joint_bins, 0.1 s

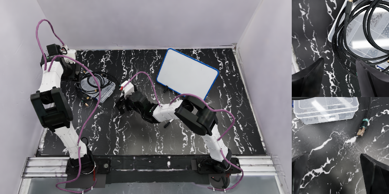R joints 56 123 68 36 9 4, 338 159 53, 65 69 -32, 73 -68 -1, 87. L joints 17 109 93 -47 10 20, 423 416 120, 48 -3 -88, -7 -100 0, 54. Camera -182 29 957, 51 0 -86, 0 -100 -1

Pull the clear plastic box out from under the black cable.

127 132 133 128 124 128 230 128 128 128 128 128 128 156
